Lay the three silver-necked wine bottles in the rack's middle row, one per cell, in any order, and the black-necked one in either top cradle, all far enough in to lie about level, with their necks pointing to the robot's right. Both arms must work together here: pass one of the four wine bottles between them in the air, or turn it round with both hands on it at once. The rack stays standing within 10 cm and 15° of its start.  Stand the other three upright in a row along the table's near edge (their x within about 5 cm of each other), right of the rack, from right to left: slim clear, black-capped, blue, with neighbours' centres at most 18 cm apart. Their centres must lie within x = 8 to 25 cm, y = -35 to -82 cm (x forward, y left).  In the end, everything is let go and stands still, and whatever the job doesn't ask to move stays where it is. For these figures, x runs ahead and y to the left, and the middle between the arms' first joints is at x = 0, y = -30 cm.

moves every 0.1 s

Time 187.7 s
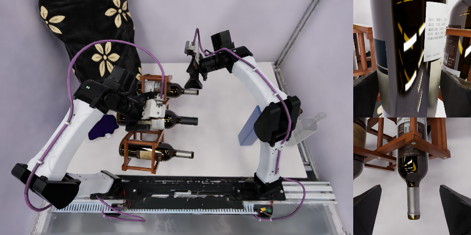C560 R499650386413548512514502599084 L464653340551585515494522403075

L496511491495502505490
L496511491495502505490
L496510491495501504490
L495508491495501503490
L495505492496500503490
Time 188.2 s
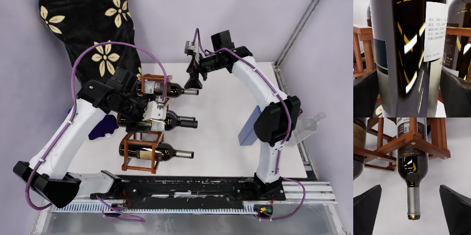C560 R499650386413548512515502599084 L464655339549586512492519402075

L497502494
L498501497
hold
hold
hold
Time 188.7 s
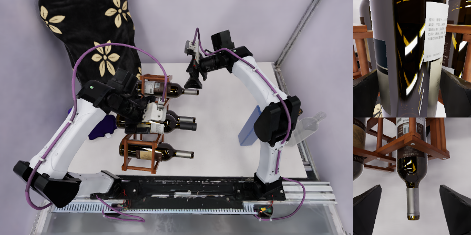C560 R499650386413547512515502599084 L463656338547587510491516402075

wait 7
L502501501
L503504500
L503503500
L502503501
L501503502
L501503502
L501509502
L501514502
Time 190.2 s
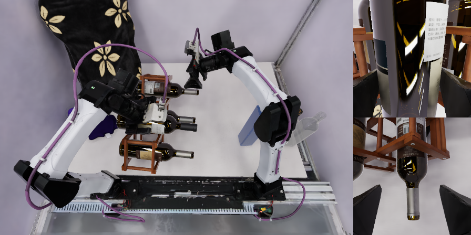C560 R499650386413547512515502599084 L463657337547588509490516402075

L501516502
L501512502
L501507503503499498490
L501505502503499498490
L501502502503499498490
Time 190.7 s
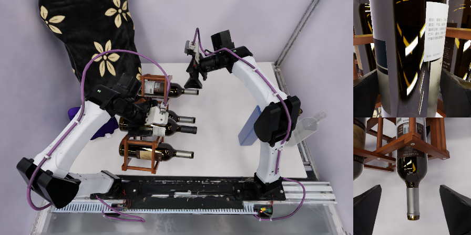C560 R499650386413547512515502599084 L464663338547588509491515402075

L500504500502499498490
L500507500
L500507500
L500507500
L500506500
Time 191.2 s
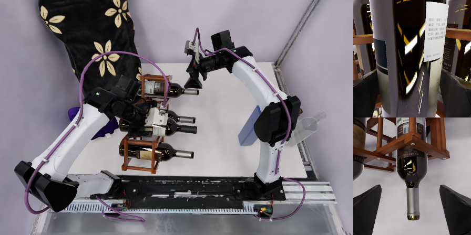C560 R499650386413547512515502599084 L464663338548587511491517402075

L500506500
L500506500
L500506500
L500506500
L500506500
L500506500
L500506500
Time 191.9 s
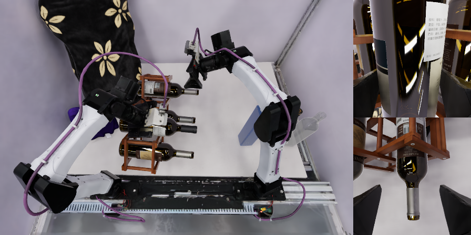C560 R499650386413547512515502599084 L464663338549587512492518402075

L500506500
L500506500
L500506500
L500506500
L496513498496500503514
L493521495494499505510
L493511494494499505509
L493494492495499505500
